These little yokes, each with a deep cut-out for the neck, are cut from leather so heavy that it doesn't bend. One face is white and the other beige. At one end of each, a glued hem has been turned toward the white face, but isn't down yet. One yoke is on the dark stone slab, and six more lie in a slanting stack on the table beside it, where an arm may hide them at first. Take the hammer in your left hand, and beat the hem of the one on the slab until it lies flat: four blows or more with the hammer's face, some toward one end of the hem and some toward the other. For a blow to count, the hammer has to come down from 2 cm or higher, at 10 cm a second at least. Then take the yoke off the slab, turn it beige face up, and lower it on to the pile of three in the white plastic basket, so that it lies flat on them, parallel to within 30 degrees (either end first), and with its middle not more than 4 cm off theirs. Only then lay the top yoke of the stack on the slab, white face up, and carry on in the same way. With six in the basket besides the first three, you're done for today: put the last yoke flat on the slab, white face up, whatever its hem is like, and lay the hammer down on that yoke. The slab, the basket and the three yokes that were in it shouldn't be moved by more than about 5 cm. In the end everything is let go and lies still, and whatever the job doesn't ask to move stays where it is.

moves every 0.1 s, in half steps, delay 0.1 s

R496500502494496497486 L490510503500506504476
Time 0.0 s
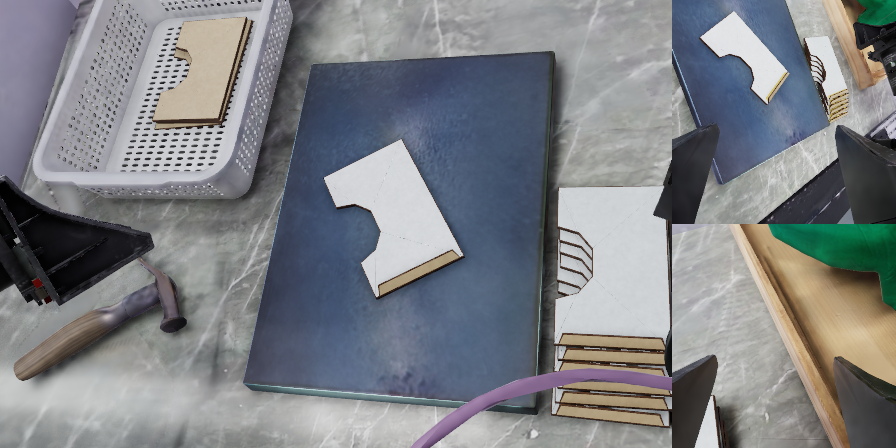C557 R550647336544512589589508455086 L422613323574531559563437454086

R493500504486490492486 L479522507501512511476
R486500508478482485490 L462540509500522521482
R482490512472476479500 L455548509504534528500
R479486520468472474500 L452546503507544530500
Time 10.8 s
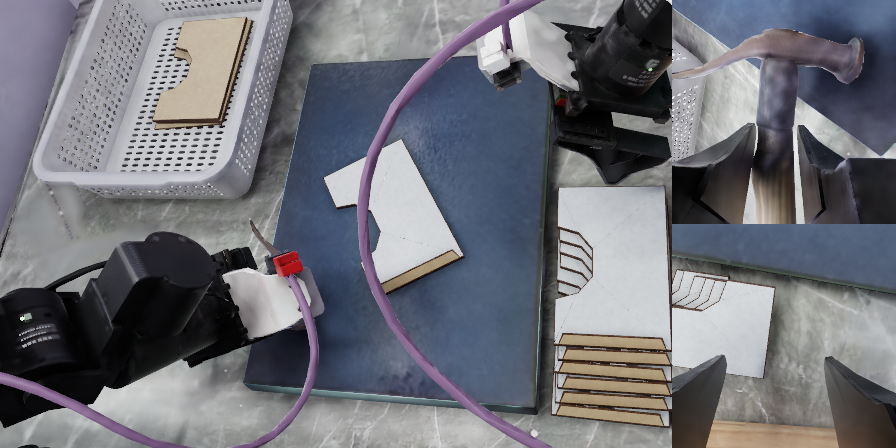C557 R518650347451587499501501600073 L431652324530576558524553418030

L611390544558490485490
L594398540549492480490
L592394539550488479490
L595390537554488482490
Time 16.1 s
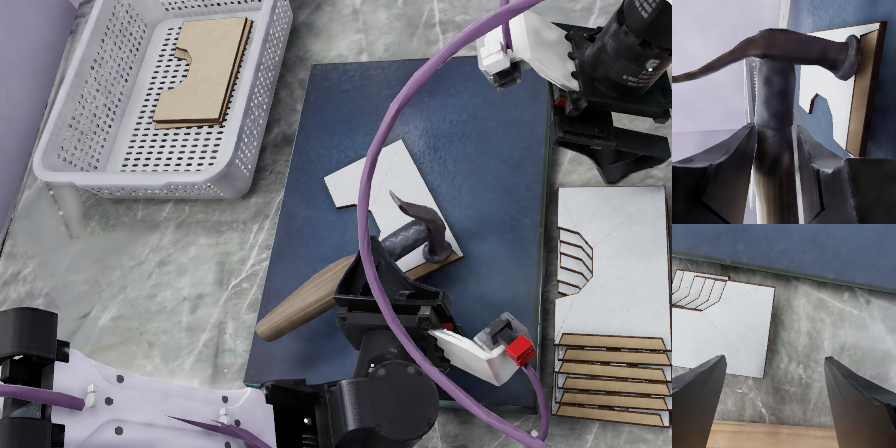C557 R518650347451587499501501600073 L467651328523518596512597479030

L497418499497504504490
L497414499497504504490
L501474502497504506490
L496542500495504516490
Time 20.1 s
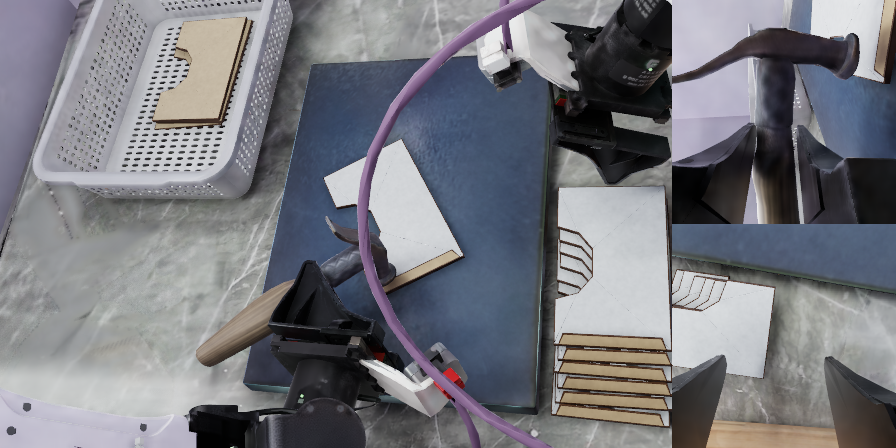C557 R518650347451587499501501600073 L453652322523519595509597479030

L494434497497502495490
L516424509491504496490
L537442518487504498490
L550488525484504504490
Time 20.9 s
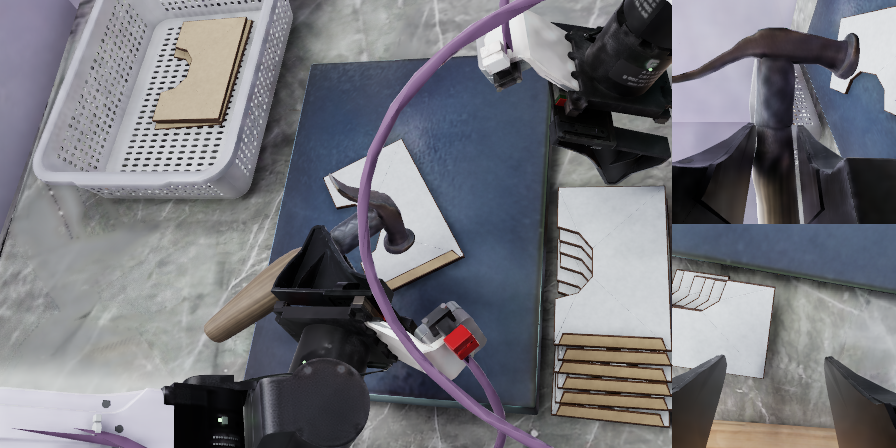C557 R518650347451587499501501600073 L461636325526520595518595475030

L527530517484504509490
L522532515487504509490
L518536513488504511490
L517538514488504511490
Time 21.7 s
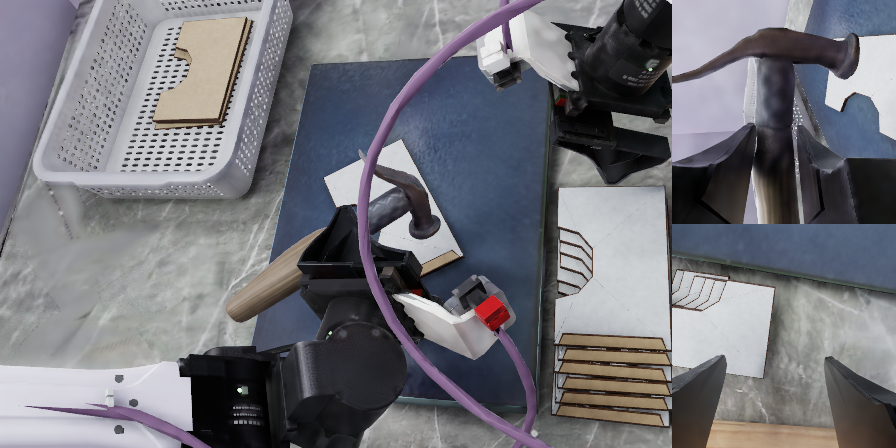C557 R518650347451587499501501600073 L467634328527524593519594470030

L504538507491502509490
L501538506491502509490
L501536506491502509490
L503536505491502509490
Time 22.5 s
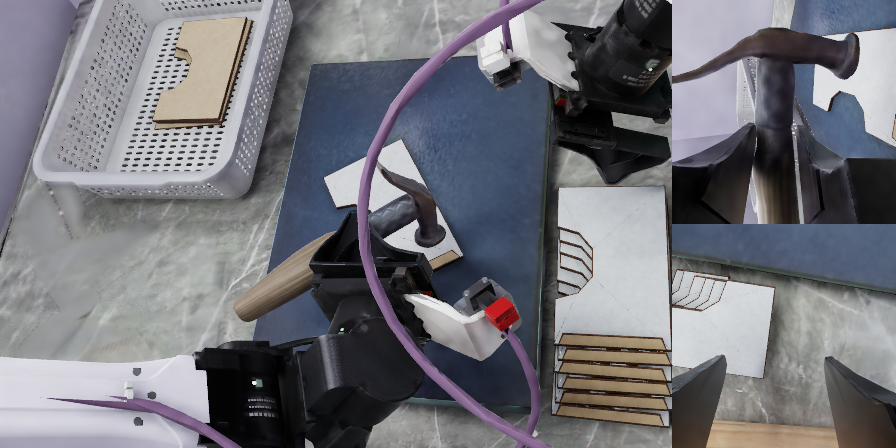C557 R518650347451587499501501600073 L467640329527529592514593466030

hold
L498496501
L498496501
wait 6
L481502499494500497490
L463506499485500494490
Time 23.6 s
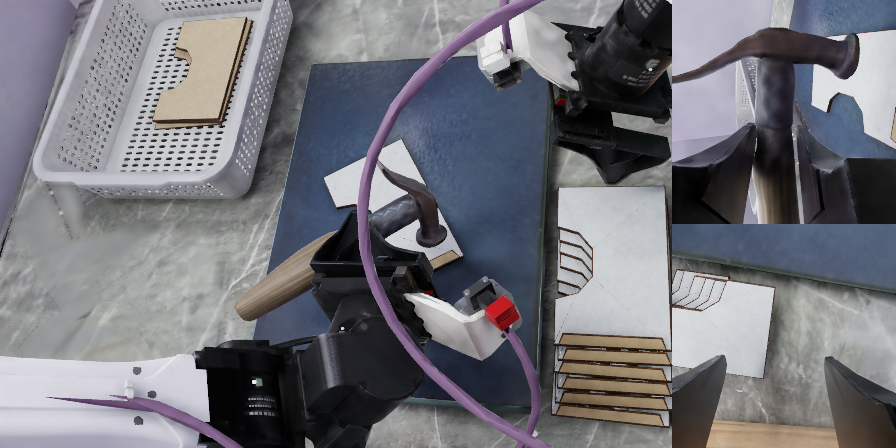C557 R518650347451587499501501600073 L467640329527529592515593466030

L434514500474498489490
L411522496464500488490
L424526494466500491490
L422536490462502493490
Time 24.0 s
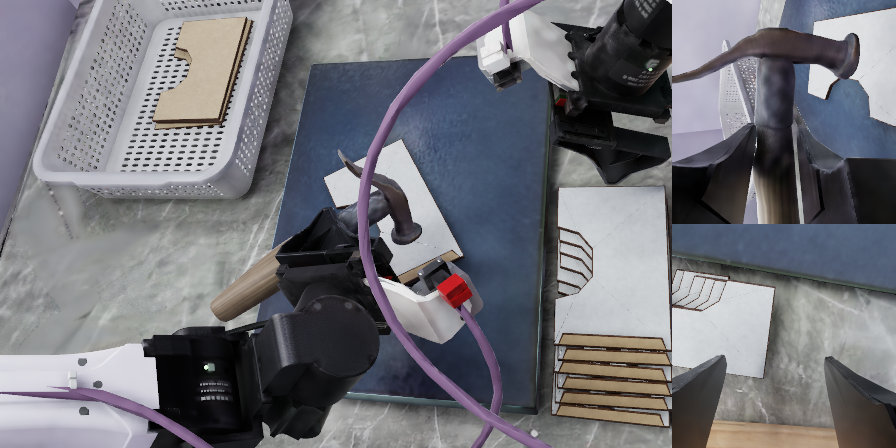C557 R518650347451587499501501600073 L457638330528536589524587457030

L422546486458504493490
L427550483462506498490
L421546484459506495490
L423546480457506492490
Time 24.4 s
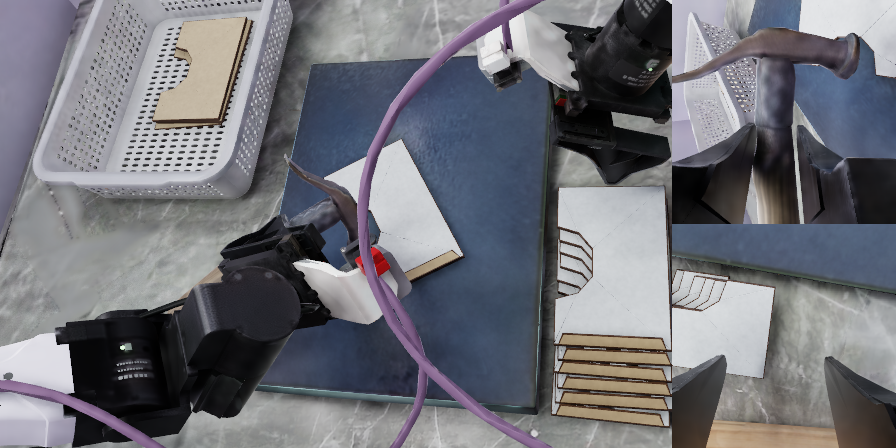C557 R518650347451587499501501600073 L447640331530547583530578445030

L435546481460506494490
R480502493502496499500 L427548478458506493490
R461504487501492497500 L428550476453510494490
R460504485501494497500 L436550475456510494490
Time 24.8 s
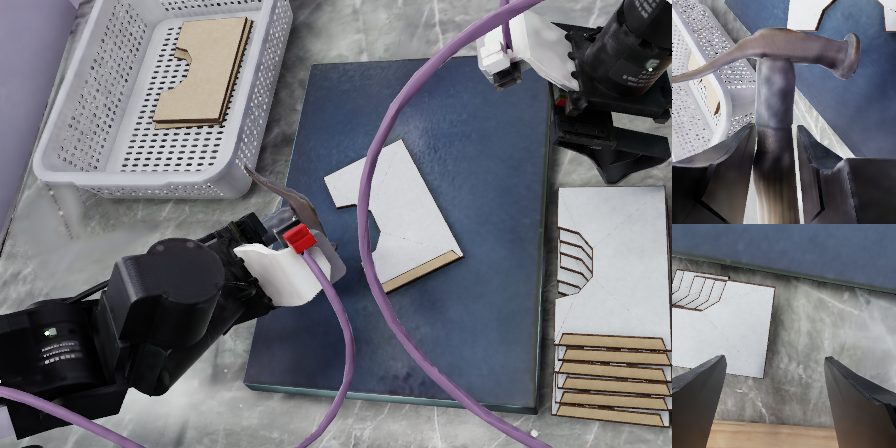C557 R517650347451587499500502600073 L435643332533557575536566434030

R440506478502490495500 L436548474458510493490
R432504476504488491500 L446550468458514493490
R427500474506488490500 L447552465456516494490
R420496475508486489500 L440548469455514493490
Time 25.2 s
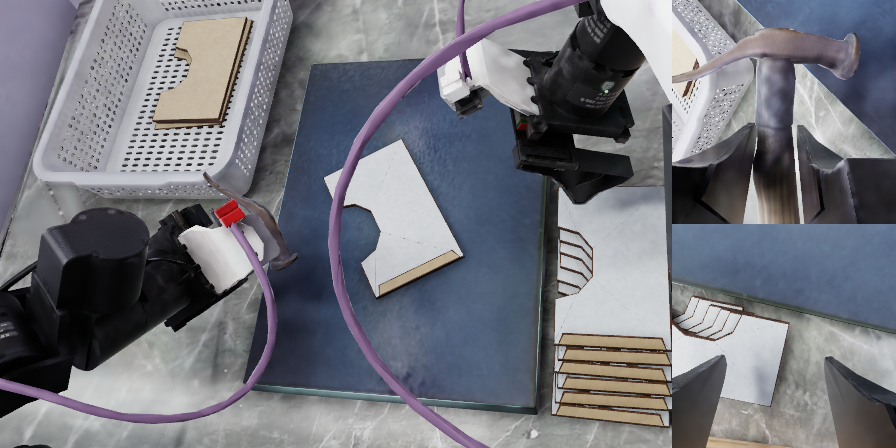C557 R506653343453588493492504600073 L423645333535566566543552426030

R420498475508488489500 L445546466456518490490
R424500478508490489500 L449546464455520488490
R423502476508490489500 L451544461457522487490
R423502476508490489500 L456542458455524484490
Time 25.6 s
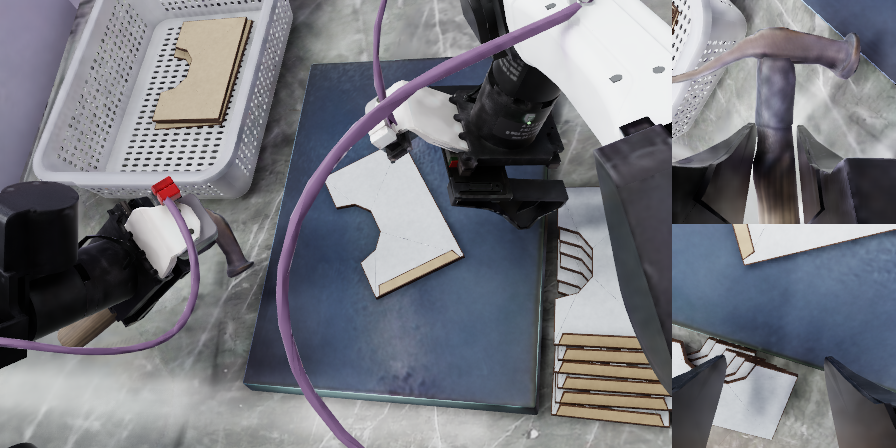C557 R492653339458590490483503599073 L410649333536574557548538421030

R426502477508490489500 L464536458455524481490
R424504478508488489500 L466530462456524478490
R421506480508488489500 L470522466457526476490
R421508484508490489500 L475512470461526474490
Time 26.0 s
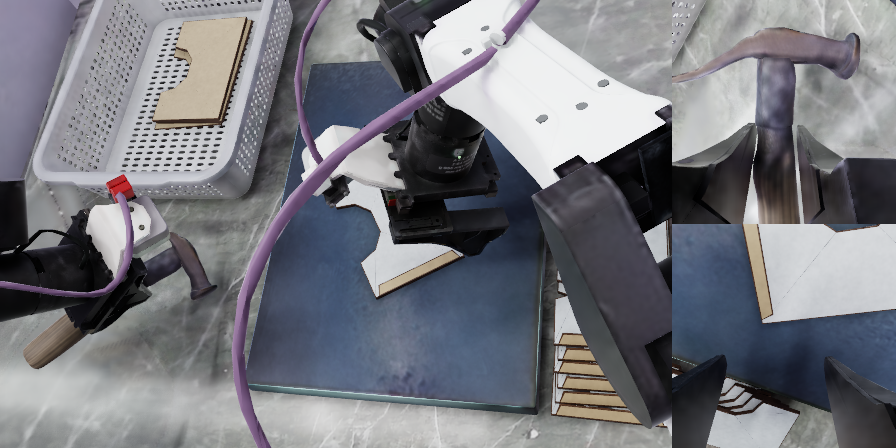C557 R480654333463592488475503597073 L397655331538582543550520416030

R417512490508490489500 L478512471460524469490
R417518490508490489500 L483516468459524467490
R425518493508490489500 L491516466461522466490
R441528496506490490500 L503526464463520465490
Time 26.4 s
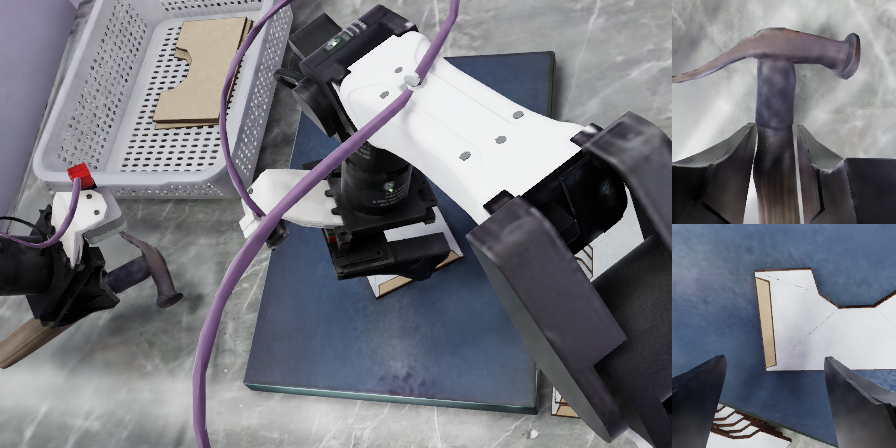C557 R467656329468594486467503594073 L386658332543586528550504413030

R455534502507492492500 L518528465465518465490
R471538505505496493500 L527528465467514465490
R480528509506498494500 L535514467476512468490
R485514510508500498500 L538508470481508469490
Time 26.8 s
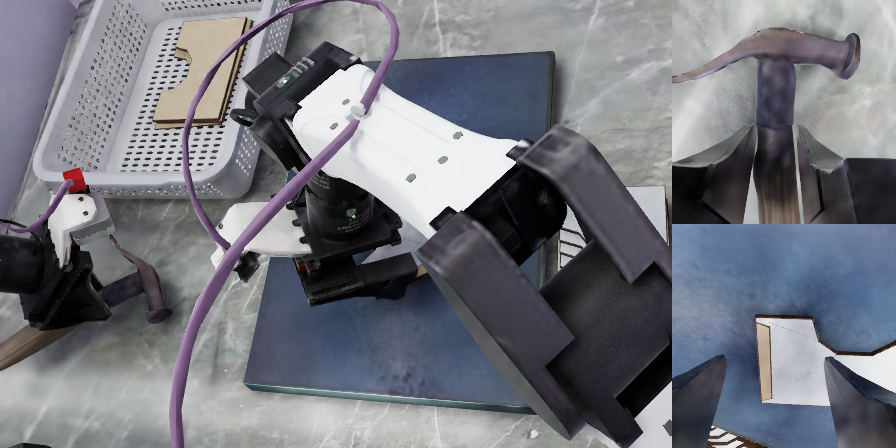C557 R461660327472595484463504593073 L383665331548586516546491412030

R489506513507500501500 L542506473486506471490
R491502512507500501500 L543508474485504472490
R492502511 L542512473485504472490
R494502510 L540514474486502474490
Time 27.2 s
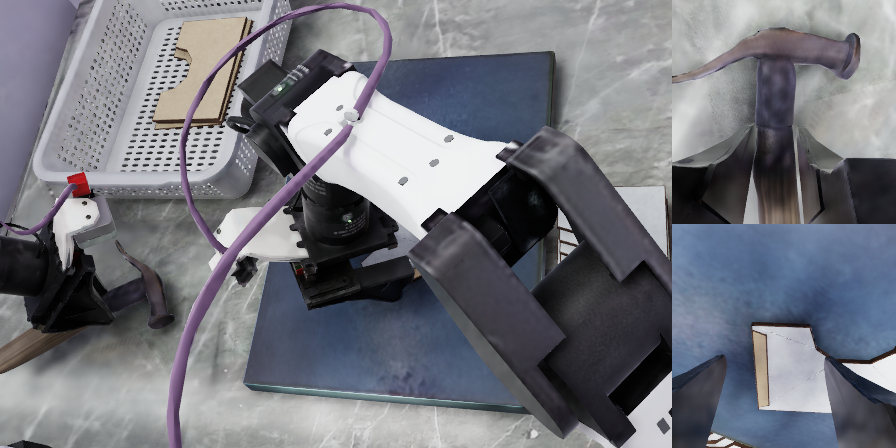C557 R461661328473595485463503593073 L383666331549586514544489411030

R493502508 L542516473486502474490
R494502506 L541516471486502474490
R495502503 L543514465483502473490
L543510463483502473490
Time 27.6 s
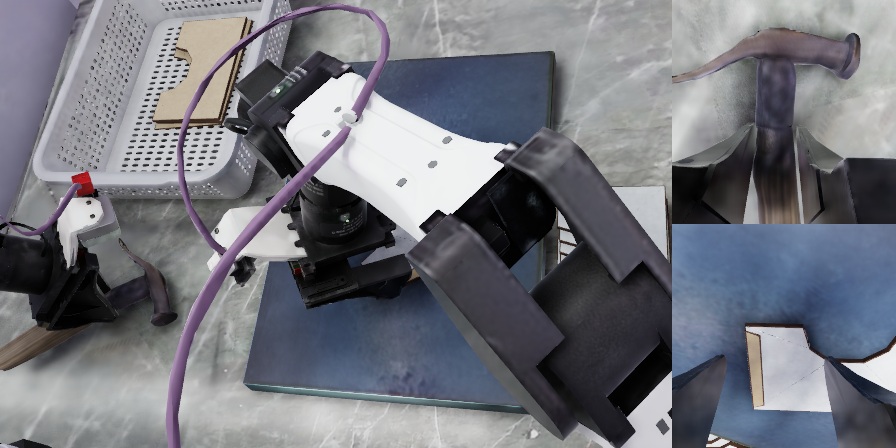C557 R460661329472595488462501593073 L383668332550586514544489411030

L542510461484502475490
L541508462484502475490
L540508460484502475490
L540508460483502477490
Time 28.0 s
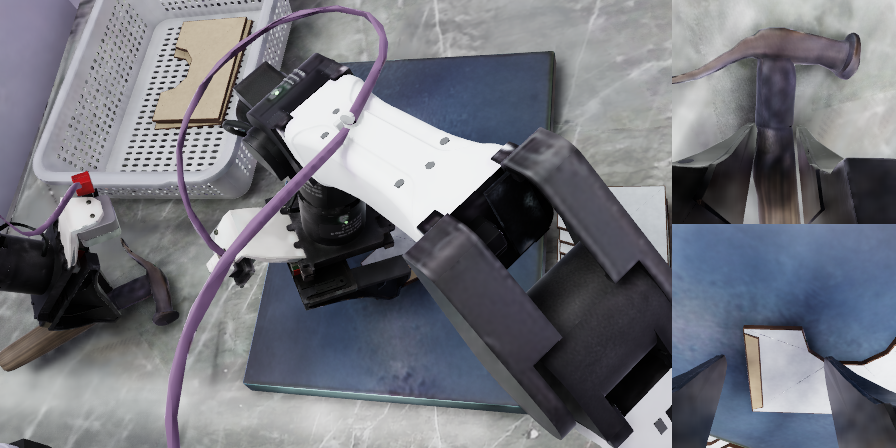C557 R460661329473595488462501593073 L383668332551585514544488411030

L537506464484502479490
L531502469488502482490
L523498479491502487490
L515494485493502492490
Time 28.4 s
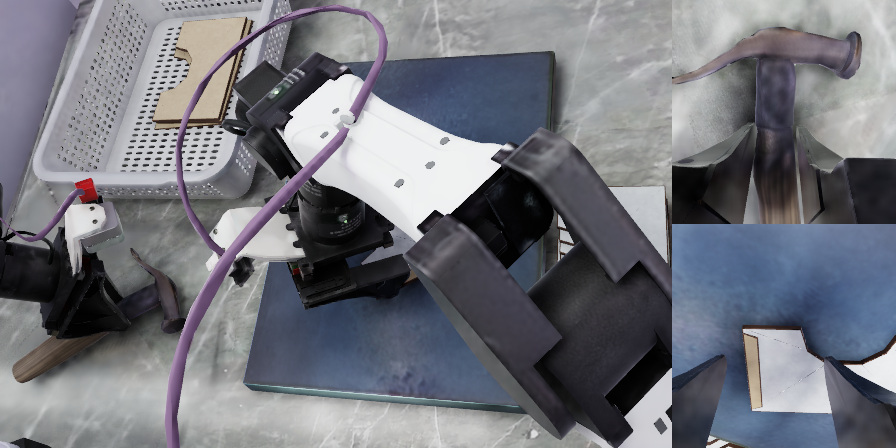C557 R460661329473595488462501593073 L386670329557582510543480412029

L511492494497502495490
L504492500
L503494505
L499494507
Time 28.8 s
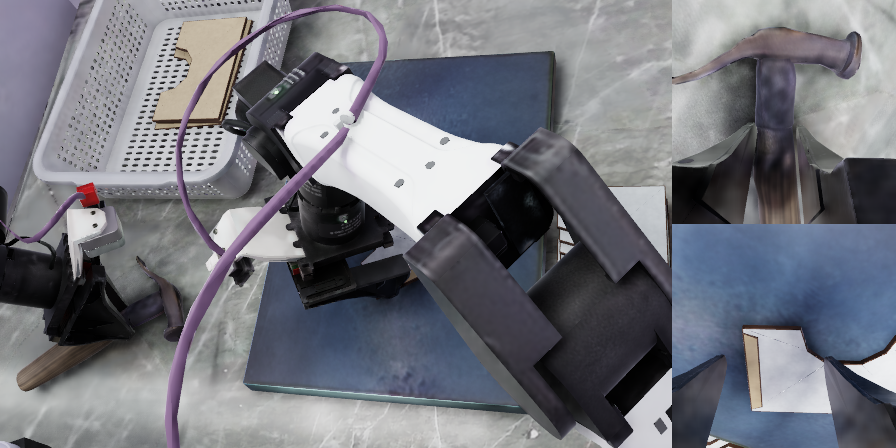C557 R460661329473595488462501593073 L388670327559580507542477412029

L498496508
L498496508
L498496508
L498496508
L498496508
L498496508
L498498505
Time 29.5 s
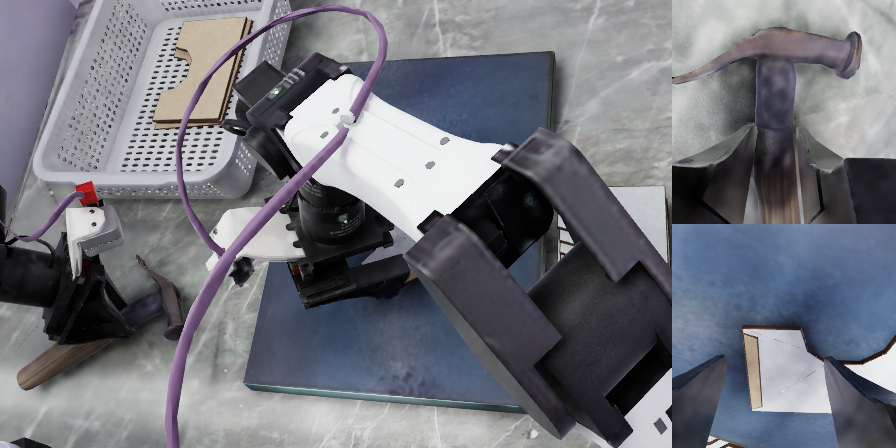C557 R460661329473595488462501593073 L388669328559580508542478412029

hold
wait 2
R494506497
R485512494500502500500
R485514494
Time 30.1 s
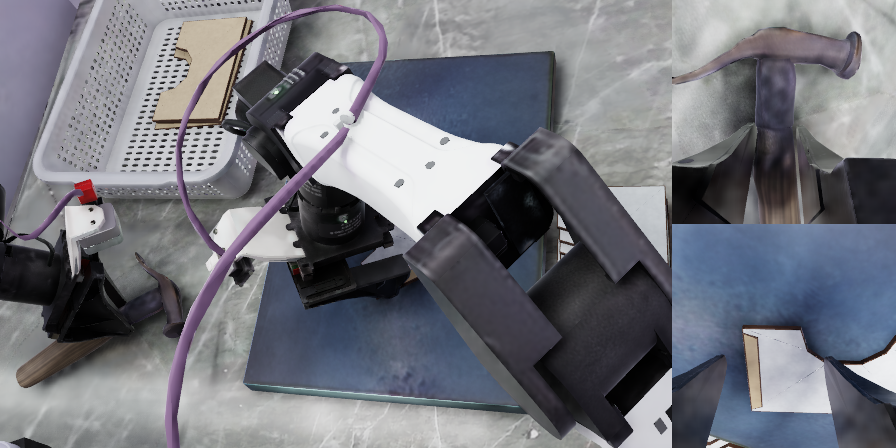C557 R460661329473595488463501593073 L387669328559580508542478412029

R486518496
R490520499
R495518503
R499522498
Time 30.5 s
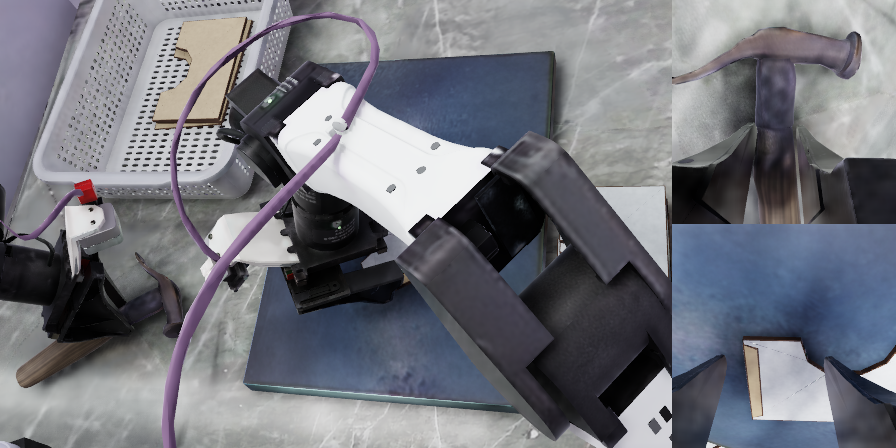C557 R458662329472595488463501593073 L387669328559580508542478412029

R502528495
R503532494
R506536490
R505530493
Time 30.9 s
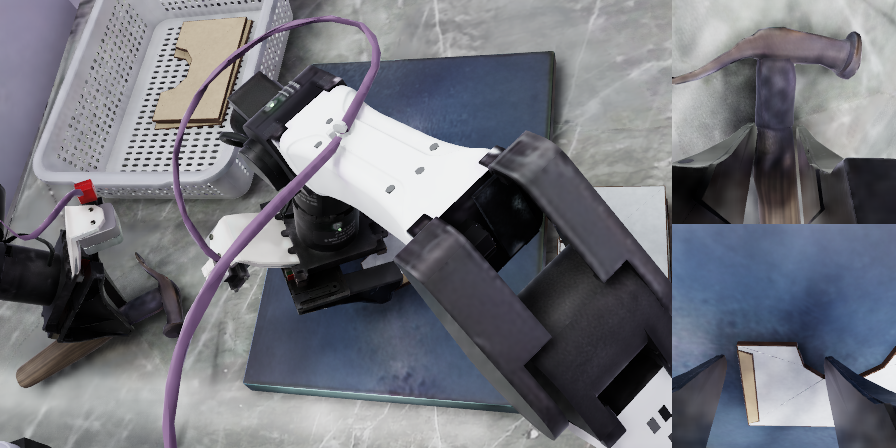C557 R458664329472595489463500593073 L387669328559580508542478412029

R505524493
R505520493
R505518493
R507518492
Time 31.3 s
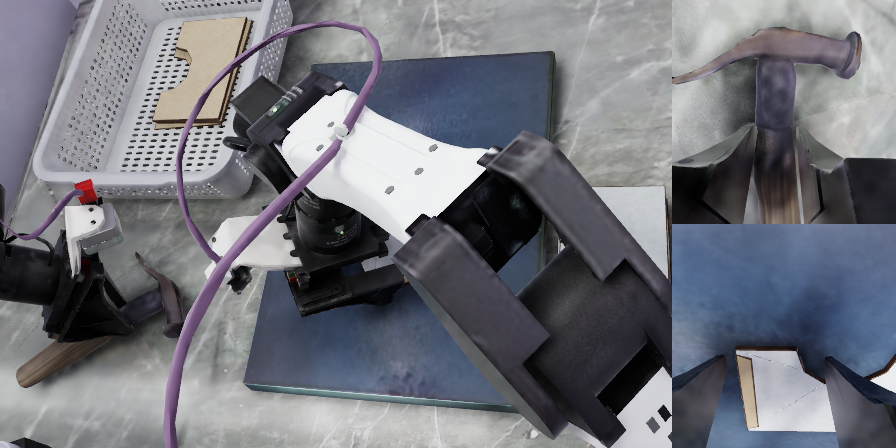C557 R457665329471595489463500593073 L387669328559580508542478412029

R506518490
R505516493
R503508496
R501506497
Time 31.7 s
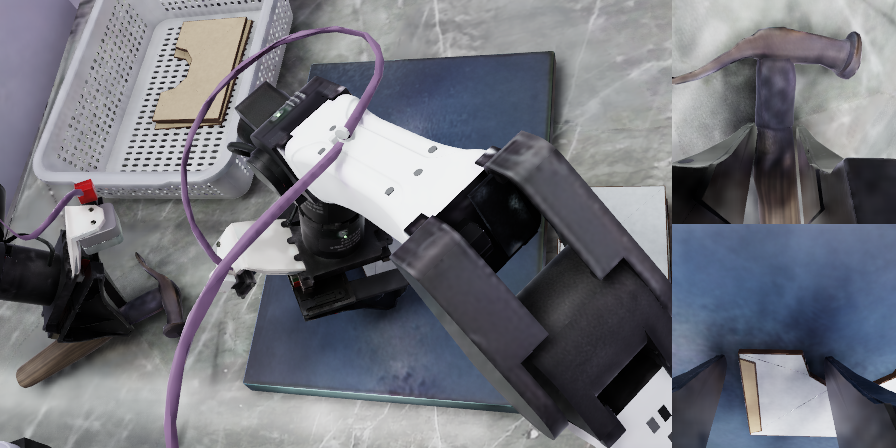C557 R458666328472595488463501593073 L388669328559580508542478412029

R501506497
R501506497
R501506497
R501506497
R501506497
R501506497
R501506497
R501506497
R501506497
R503508496499500498460 L499498498500500500540
R502508495499500498460 L499498498500500500540
R504508491496500497460 L499494498500500500540
